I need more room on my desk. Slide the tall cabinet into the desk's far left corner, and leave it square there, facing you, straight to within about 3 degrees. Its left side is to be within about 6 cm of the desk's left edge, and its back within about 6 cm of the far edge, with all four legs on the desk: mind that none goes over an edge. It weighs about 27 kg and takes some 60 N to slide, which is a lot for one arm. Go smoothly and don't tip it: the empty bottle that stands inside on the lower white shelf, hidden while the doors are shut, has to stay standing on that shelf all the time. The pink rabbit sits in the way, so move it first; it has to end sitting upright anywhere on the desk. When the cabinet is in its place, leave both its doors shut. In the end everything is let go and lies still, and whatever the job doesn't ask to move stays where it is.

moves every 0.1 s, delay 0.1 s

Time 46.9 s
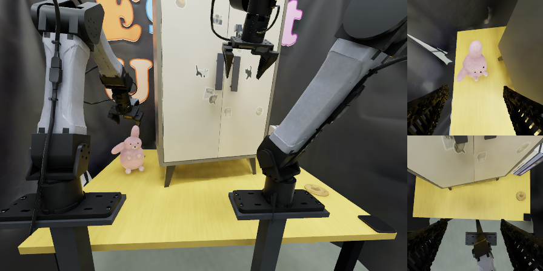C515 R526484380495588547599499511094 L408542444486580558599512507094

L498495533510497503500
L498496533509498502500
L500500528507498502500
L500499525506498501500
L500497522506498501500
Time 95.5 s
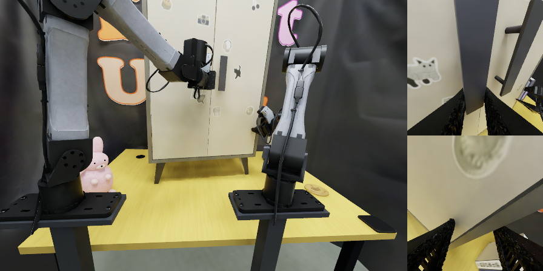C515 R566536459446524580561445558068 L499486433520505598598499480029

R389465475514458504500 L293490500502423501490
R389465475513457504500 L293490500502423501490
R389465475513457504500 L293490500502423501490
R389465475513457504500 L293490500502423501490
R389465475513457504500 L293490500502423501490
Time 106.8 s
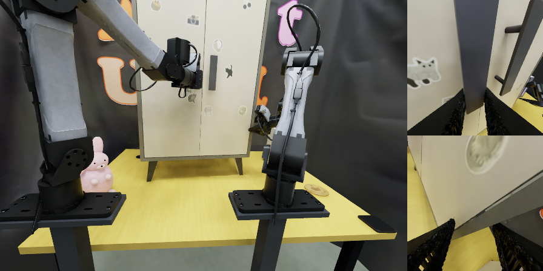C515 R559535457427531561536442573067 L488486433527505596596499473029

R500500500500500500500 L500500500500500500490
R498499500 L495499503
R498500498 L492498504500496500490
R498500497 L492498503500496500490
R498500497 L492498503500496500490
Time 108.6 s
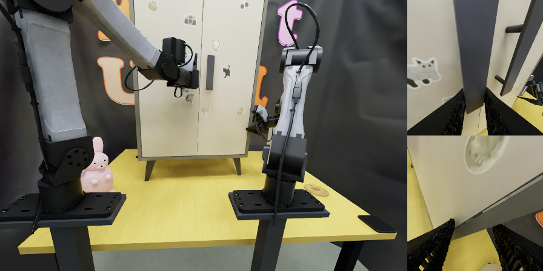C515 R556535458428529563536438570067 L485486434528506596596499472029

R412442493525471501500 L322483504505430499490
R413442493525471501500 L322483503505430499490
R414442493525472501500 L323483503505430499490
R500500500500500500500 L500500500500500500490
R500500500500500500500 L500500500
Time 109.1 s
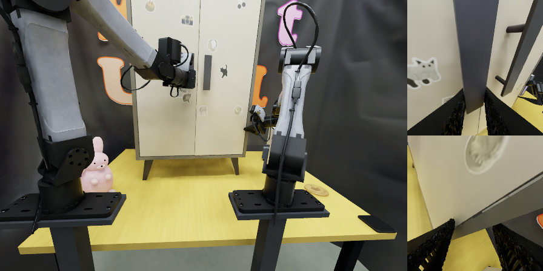C515 R553535458428529563535437569067 L482486435529506596596499471029

R497498500 L495499502
R497498499 L491498503500496500490
R498497499 L490498503500496500490
R498497499 L490498502500496500490
R499497498 L490498501500496500490
R500497498 L490498501500496500490
R501497497 L489498500500496500490
R502496497 L489498500500496500490
R502496497 L490498500500496500490
R509491489500499501491 L489498500500496500490
R516486482500500502491 L489498500500496500490
R517480480501512510483 L489498500500496500490
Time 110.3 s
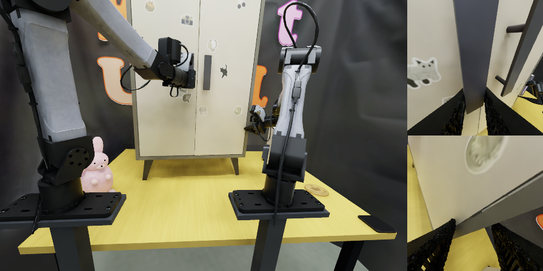C515 R554534457427528563535437569056 L482486435529506596596499471029

R518474480501524518487 L490498500500496500490
R517470484501535524483 L490498500500496500490
R516463496504540527488 L489498500500496500490
R516458503506543529483 L489498500500496500490
R521452508509548528489 L489498500500496500490
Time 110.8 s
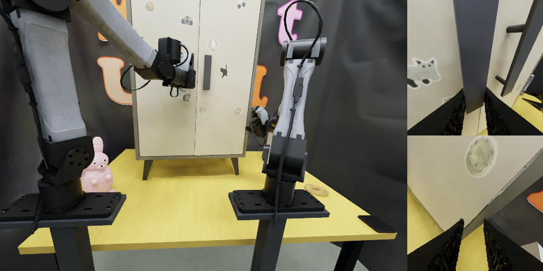C515 R551536449442518580568457559031 L482486435529506596596499471029

R535444511511555527484 L490498500500496500490
R544441509512559526489 L489498500500496500490
R548443506512561527487 L489498500500496500490
R551449501511562528492 L489498500500496500490
R555457507510556525489 L490498500500496500490
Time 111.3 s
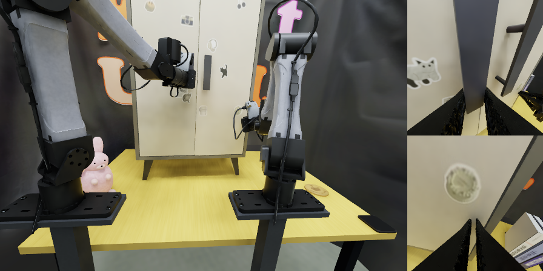C515 R547529451483510598597482518005 L482486435529506596596499471029

R556458515511550520494 L490498500500496500490
R558458527512540513500 L490498500500496500490
R558457538512533508500 L490498500500496500490
R500500500500500500505 L500500500500500500490
R500500500500500500505
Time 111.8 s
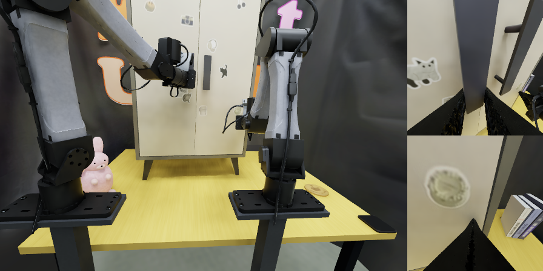C515 R544533449497517599600496504000 L482486435529506596596499471029

R515486505504507499505
R523485502505509499505
R524488500504510499505
R524488500504510499500
R533480499506514499500
R555464495510525501500
R575449490515535502500
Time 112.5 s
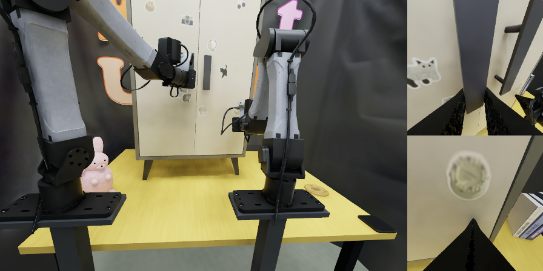C515 R542533450496516599600496505000 L482486435529506596596499471029

R580443486517538503500
R570452486514533502500
R554466487511525502500
R542475489508519501500
R538477490507517501500
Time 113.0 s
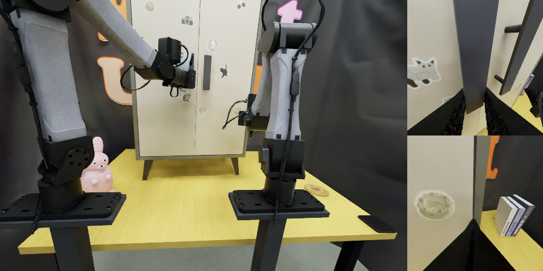C515 R553524450515508599599498485000 L482486435529506596596499471029

R537477490507516500500
R536478490507515500500
R531480491507513500500
R521487493505510500500
R511494495503506500500
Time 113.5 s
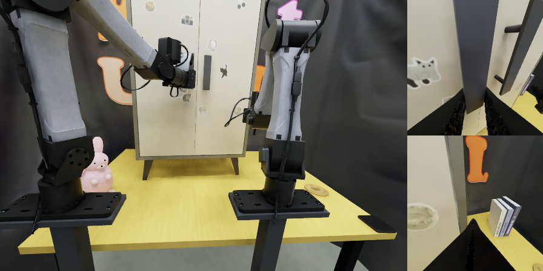C515 R561519448525503597597500475000 L482486435529506596596499471029

R506497497501503500500
R503498498
R501498500
hold
hold
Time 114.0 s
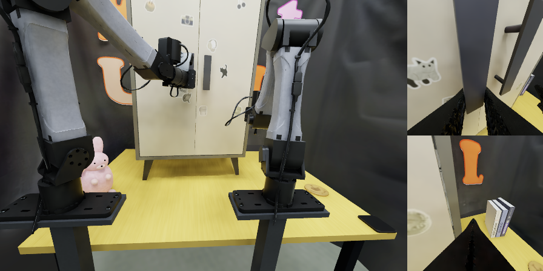C515 R562518447529502596596500471000 L482486435529506596596499471029

hold
hold
R499502501
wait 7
R503501514
R508501528
R510502541
R509508545
R495514531495498500500
R483517518494498500500
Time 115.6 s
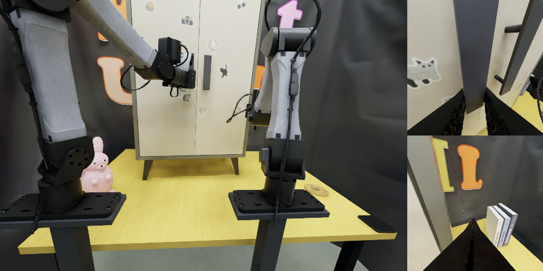C515 R566514459530497595595501470000 L482486435529506596596499471029

R467515513494492500500 L480498505501492500490
R455512515495487500500 L460496509501484500490
R439509517496479500500 L437494511502474499490
R422506519497471499500 L414491513503465499490
R401504519498463499500 L393489513503457499490
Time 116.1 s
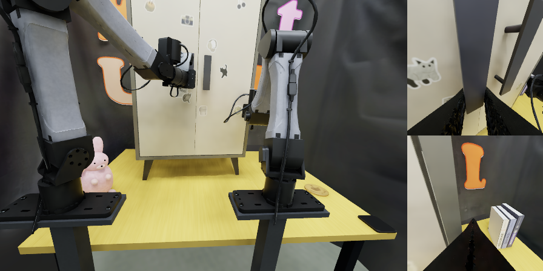C515 R562515460527497596596501473000 L482486435529506596596499471029

R381502520499455499500 L373488512504449499490
R367500518499449499500 L360487509505443498490
R352499517500443499500 L348485507505438498490
R353499517500443500500 L348485508505438498490
R354499517500444500500 L349485509505438498490
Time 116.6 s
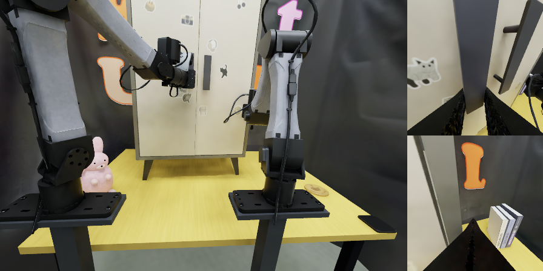C515 R562515460528497596596500472000 L482486434530506595595499470029

R354499517500443500500 L349485509505437498490
R354499517500443500500 L349486509505437498490
R354499517500443500500 L349486509505437498490
R354499517500443500500 L349486509505437498490
R354499517500443500500 L349486509505437498490
R354499517500443500500 L349485509505437498490
R350496516501442500500 L351486510505439498490
R346494516501441500500 L353486511505440498490
R342491515502440499500 L353486512505441498490
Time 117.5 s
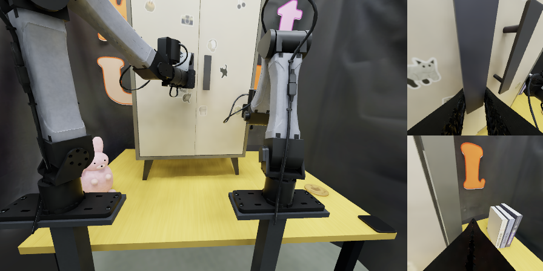C515 R562515460529497596596500471000 L482486434530506595595499470029

R338489515503439499500 L355486513505442498490
R333486515504438499500 L355486514505444498490
R328483514505437499500 L355486514505445498490
R326483514505437499500 L352485515505445498490
R324483514506437499500 L349484516506445498490
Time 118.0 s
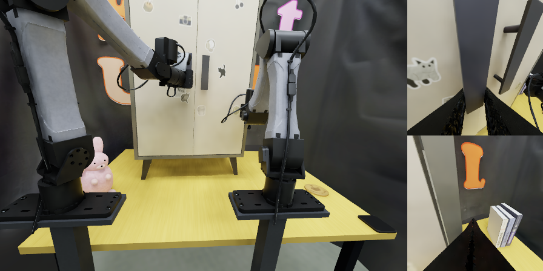C515 R559515460531498595595500469000 L479486436531506595595499469029

R323483515506437499500 L347484516506445498490
R322482515506437499500 L347483516506445498490
R323482514506438499500 L348482516506445498490
R324482513506438499500 L348482517506446498490
R326482513506439499500 L349482517506446498490
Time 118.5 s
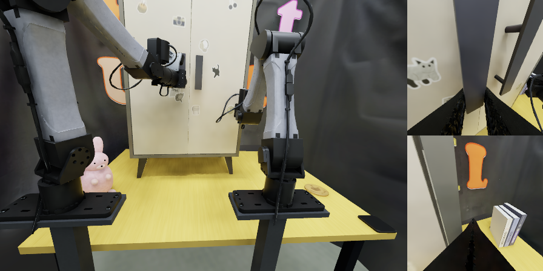C515 R552515462531498595595500469000 L472486439531507595595499469029

R327481512506439500500 L350482517506446498490
R500500500500500500505 L500500500500500500490
R500500500500500500505 L500500500
R496500501500498500505 L495500502
R493500501500498500505 L493499502500497500490
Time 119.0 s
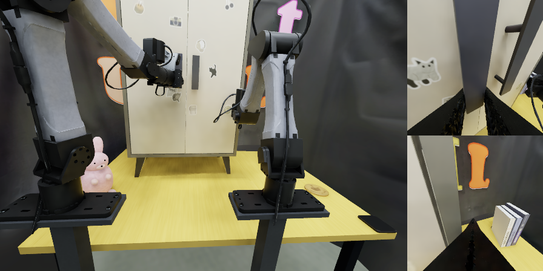C515 R550515462530498595595500470000 L470486439532507595595499468029

R493500501500498500505 L494499502500497500490
R493500501500498500505 L494499502500497500490
R465502507499487499500 L462495508502484500490
R437503512498476499500 L430491514504471500490
R414505514497467498500 L402487515505460499490
R389506515496458498500 L375484515507449499490
R375507514496452497500 L360482513507443499490
R360508513495446497500 L344480511508437499490
R355508513495445497500 L338479509508434499490
R349509512495443497500 L332479508509432499490
R347509512495443497500 L327479508509431499490
R346508513495443497500 L324479508509430499490
R343508513496444497500 L319479509509430499490
R340508514496443497500 L314479511509430499490
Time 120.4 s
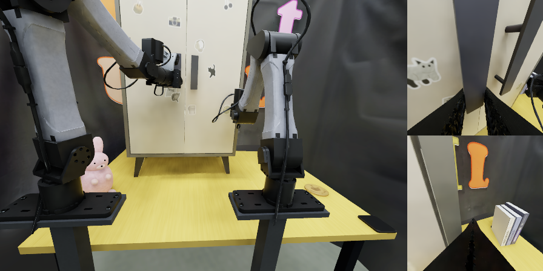C515 R549515462532498595595500468000 L468486440532507594595499468029

R337508514496443497500 L311479512509431499490
R336508514496442496500 L310480512509430499490
R500500500500500500505 L500500500500500500490
R500500500500500500505 L500500500
R496500501500498500505 L496500502
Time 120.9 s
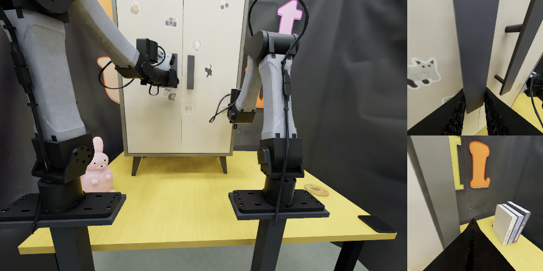C515 R546516462532499595595500468000 L464486441534507594594499466029

R493500501500497500505 L492499503500496500490
R494500501500498500505 L491499503500496500490
R464498507500486499500 L462498508501483500490
R433495512501474499500 L432497514502471500490
R408493513502465498500 L406496514503460500490
R382490514502455498500 L381494514504450500490
R365488512503449497500 L365493512504443500490
R347487511503442497500 L348493510505436500490
R349487511503443497500 L350493510504437500490
R349487511503442497500 L351493509505437500490
R350487511503442497500 L351493509505437500490
R349486511503442497500 L350493509505437500490
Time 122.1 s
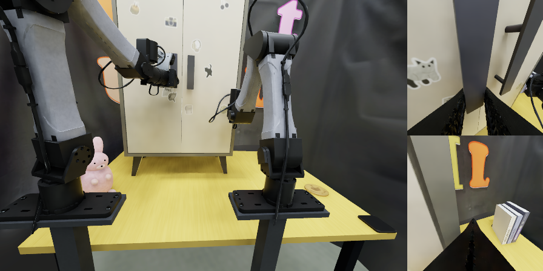C515 R546516462533499594594500467000 L464486441534507594594499466029

R349487511503442497500 L351493509505437500490
R349487511503442497500 L351493509505437500490
R349487511503441497500 L350493509505437500490
R349487511503441497500 L351493509505437500490
R349487511503441497500 L351493509505437500490
R350487511503441497500 L351493509504437500490
R350486510503441497500 L351493509505437500490
R350487510503441497500 L351493509505437500490
R351487510503441497500 L351493509505437500490
R351487510503441497500 L351493509504437500490
R352487509503441497500 L351493509505437500490
R352487509503441497500 L351493509504437500490
R353487509503441497500 L351493509505437500490
R353487509503441497500 L351493509504437500490
R353487509503441497500 L351493509505437500490
R354487508503441497500 L351493509505437500490
R354487508503441497500 L351493509504437500490
R500500500500500500505 L500500500500500500490
R500500500500500500505
R495500500500498500505 L494500502
R493500501500497500505 L493500502500497500490
R493500501500497500505 L494500502500497500490
R493500501500497500505 L494500502500497500490
R463498507500486499500 L463500509501485500490
R434497512501475499500 L433500515501472500490
R408496514501466499500 L406500516502462500490
R382494515501456499500 L379499517503451500490
R366493514501451498500 L363500516503445500490
R350493513502445498500 L347500514503439500490
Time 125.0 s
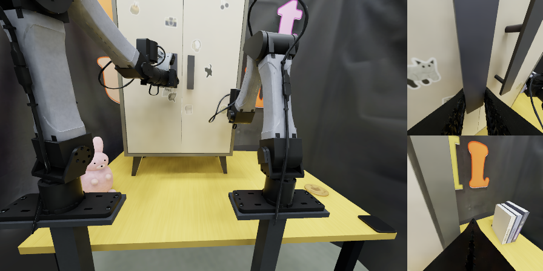C515 R546516462534499594594500466000 L464486441534507594594499466029

R342492512502441498500 L340499512504436500490
R335492511502437498500 L333499511504433500490
R336491511502437498500 L334499510504433500490
R338492511502437498500 L336499510504433500490
R341491511502438498500 L339499509504433500490
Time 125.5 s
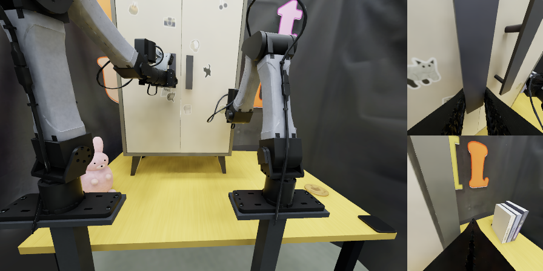C515 R544516462535499594594500465000 L462486441535507594594499465029

R343492510502438498500 L341499509503433500490
R344491510502438498500 L342499509503433500490
R345491510502438498500 L343499509503433500490
R346492510502438498500 L343500508503433500490
R346491510502438498500 L344499508503433500490
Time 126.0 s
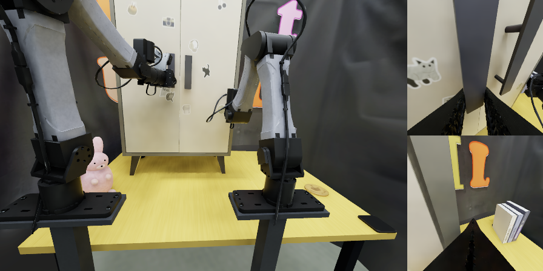C515 R543516462534499594594500466000 L462486441534507594594499466029

R342491510502439498500 L340500510503434500490
R338491510502439498500 L336500511503434500490
R332491510502439498500 L332500513503435500490
R328491510502439498500 L328500514503436501490
R330491510502438498500 L331500514503436501490
R334491510502438498500 L335500513503435500490
R339491509503438498500 L340500512503435500490
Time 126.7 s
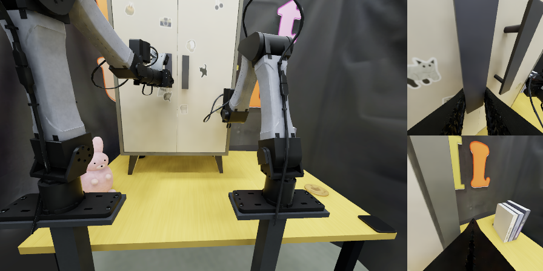C515 R539516463535499594594500465000 L457486443536506593593499464029

R344491508503439498500 L344500510503435500490
R348491507503439498500 L348500509502435500490
R349491507503440498500 L349500509502435500490
R349491507503440498500 L349500509502435500490
R349491506503440498500 L350500509502435500490
R347491507503441498500 L343500510502435500490
R345491509502442498500 L337501511502435500490
R343491510502444498500 L329501512502435501490
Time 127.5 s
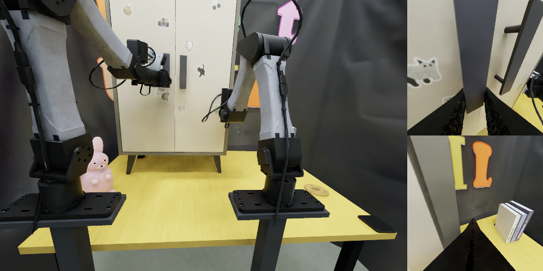C515 R537516463534499594594500466000 L456486443535506594594500465029

R340491511502445498500 L321502513502434501490
R341491511502443498500 L323502513502434501490
R344491510502442498500 L327502512502433501490
R349491509502441498500 L332502510502432501490
R354491508502442498500 L337502508501432501490
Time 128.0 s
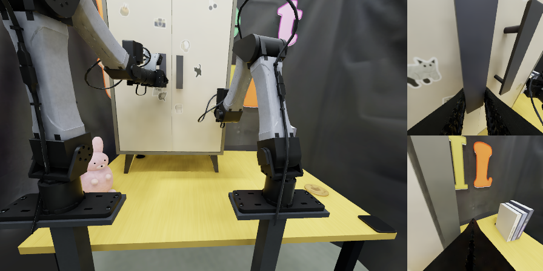C515 R532516464535499594594500465000 L451486445536505593593500464029

R358491508502443498500 L340502507501433501490
R359491508502444498500 L342502507501433500490
R360491507503444498500 L342502506501433500490
R361491507503444498500 L343502506501433500490
R361491507503444498500 L343502506501433501490
R361491507503444498500 L343502506501433501490
R359491509502446498500 L337502508501434501490
R357491510502447498500 L332503509501434501490
R355492511502449498500 L324504511501434501490
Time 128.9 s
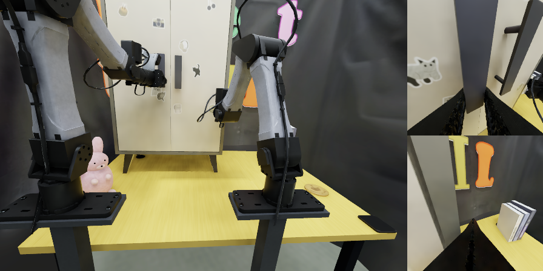C515 R532516464535499594594500465000 L450486445536505593593500464029

R352492513502449498500 L317504513501434501490
R354492513502448498500 L319504512501434501490
R357492512502446498500 L323504509501433501490
R361492510502446498500 L328504507501432501490
R366492509502447498500 L333504505501432501490
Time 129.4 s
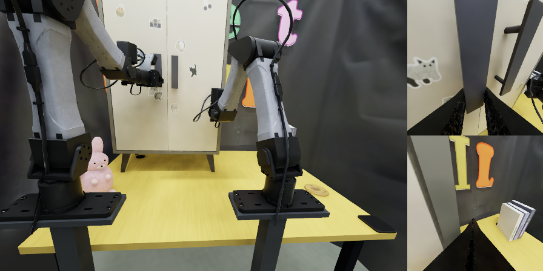C515 R527516465536499593593500464000 L445486447537504593593500463029

R369492509502448498500 L335504505500432501490
R370492509502448498500 L336504505500432501490
R371492508502448498500 L337504504500432501490
R371492508502449498500 L337504504500432501490
R371492508502449498500 L337504504500432501490
R375493511502452498500 L333505507500433501490
R379493515502455498500 L329506510500433501490
R385494518501459498500 L323507514500433501490
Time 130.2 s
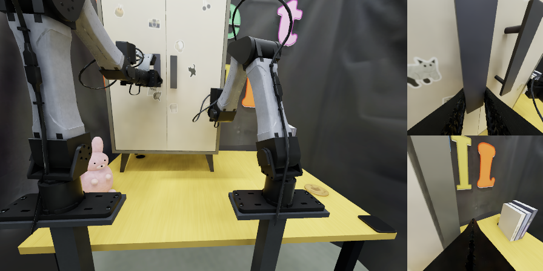C515 R527516465537499593593500463000 L445486447537504593593500463029

R390494522501462498500 L318508517500433501490
R390494521501460498500 L320508516500433501490
R391495519501458498500 L322508514500432501490
R394495516501458498500 L326508511500431501490
R397495514500459498500 L329508510500431501490
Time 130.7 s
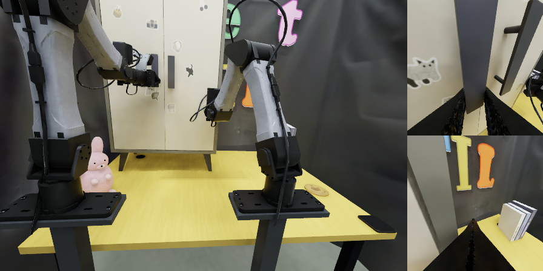C515 R524516468538498592592500462000 L441486449539505592592499461029

R398495514500459498500 L331508509500431501490
R399496514500459498500 L331508509500431501490
R399496514500459498500 L331508509500431501490
R399495514500459498500 L331508509500431501490
R396496515500459498500 L328509510500431501490
R395496517500460498500 L326509512500431501490
R392496518500460498500 L322509513500431501490
R389496520500460498500 L318509515500431501490
R389497519500459498500 L320509514500431501490
R391497517500459498500 L322509512500431501490
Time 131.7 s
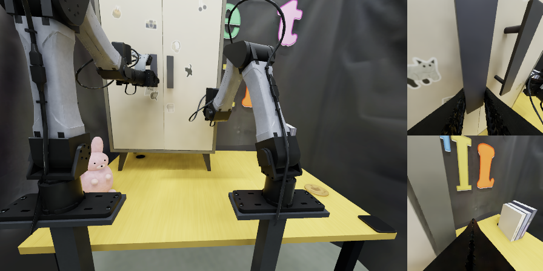C515 R523516469539498592592500461000 L439486450540505592592499460029

R394497514500459498500 L326509510500430501490
R397497513500459498500 L329510508500430501490
R398497513500459498500 L330509508500430501490
R398497512500459498500 L330510508500430501490
R398498512500460498500 L330509508500430501490
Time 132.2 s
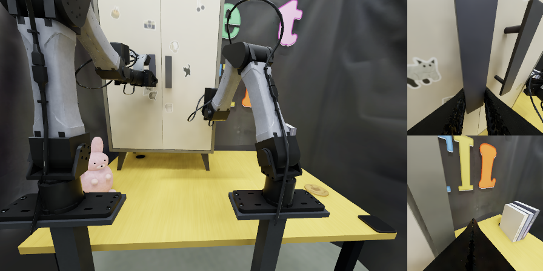C515 R522516470539498592592500461000 L438486451540505592592499460029

R399497512500460498500 L330509507500430501490
R385497514500456498500 L327509508500431501490
R372497515500453498500 L323509509500432501490
R353497515500449499500 L318508510500434501490
R335497515501443499500 L314507510500435501490
R338497514501442499500 L316507508500435501490
R500500500500500500505 L500500500500500500490
R500500500500500500505 L500500500
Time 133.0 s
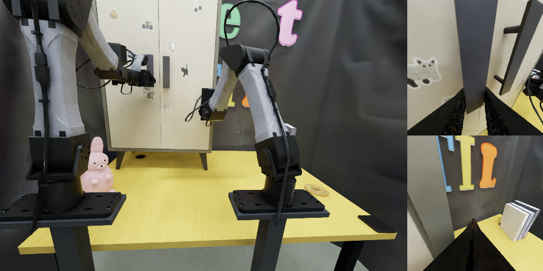C515 R519516471540498592592500460000 L435486453541505591591499459029

R496500499500498500505 L494501501
R495500499500498500505 L491501501500496500490
R496500500500498500505 L491501501500496500490
R473499506500489500500 L466503508500486500490
R450499512500480500500 L441505514500476500490
R429498515500472500500 L419507517500468500490
R409497518500464500500 L397509519500459500490
R396496519500459500500 L383511519500454500490
R383496519500454500500 L369512519500449500490
R376496519500451500500 L363512519500446500490
R500500500500500500505 L500500500500500500490
R500500500500500500505
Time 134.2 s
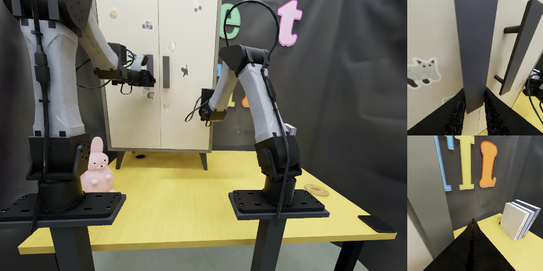C515 R519517471540499592592500460000 L435486453541505591591499459029

R495500499500498500505 L494501501
R494501499500497500505 L493501501
R495500500500498500505 L494501500
R495500500500498500505 L494501500
R477499504500490499500 L462504506500484500490
R459497509500483499500 L430506511500471500490
R444496511501476499500 L402508511500460500490
R428494514501470499500 L375510511500449500490
R419493514501466499500 L359512509500443500490
R410492515501462499500 L344512507500437500490
R406492515501461499500 L338513505500435500490
R403492515501460499500 L332513504500432500490
R403491515501460499500 L332513504500432500490
R403492515501460499500 L332513504500432500490
R403492515501460499500 L332513504500432500490
R403492515501460499500 L332513504500432500490
R403492515501460499500 L332513504500432500490
R403492515501460499500 L332513504500432500490
R403492515501460499500 L332513504500432500490
R403492515501460499500 L332513504500432500490
R403492517501460499500 L330513506500432500490
R402492518501461499500 L327514508500432500490
R402492521501462499500 L324515510500432500490
R402493523501462499500 L320515513500432500490
R401493522501461499500 L320515513500432500490
R500500500500500500505 L500500500500500500490
